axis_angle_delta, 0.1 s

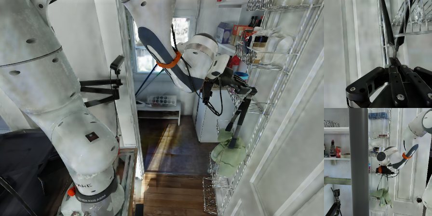R 583 204 349, 89 -23 -39, 28 96 8, 5. Camera 192 -282 592, 6 84 -53, 100 -6 0

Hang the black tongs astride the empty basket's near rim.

position: 0.2 -0.2 -0.5; rotation: 0.03 0.80 -0.61 1.8; gripper: 0.0
